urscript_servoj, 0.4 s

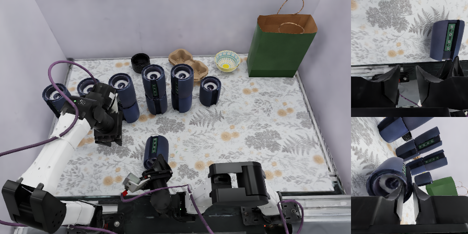R joints 88 117 48 65 70 -56, 187 74 116, 95 30 -3, 17 -45 88, 16. L joints -20 78 76 -72 0 -18, 229 212 185, 27 -9 -96, -4 -100 8, 34. Camera -178 11 952, 54 -1 -84, -6 -100 -3
servoj([1.5289, 2.0430, 0.8329, 1.1262, 1.2159, -0.9853]) # right
rq_move(211) # right
servoj([-0.3432, 1.3628, 1.3304, -1.2590, -0.0036, -0.3117]) # left
rq_move(162) # left

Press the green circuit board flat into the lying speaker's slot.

servoj([1.5068, 1.8667, 0.8931, 0.7113, 1.2545, -0.7638]) # right
rq_move(255) # right
servoj([-0.1872, 1.2660, 1.2670, -1.3062, 0.0475, -0.1391]) # left
rq_move(160) # left
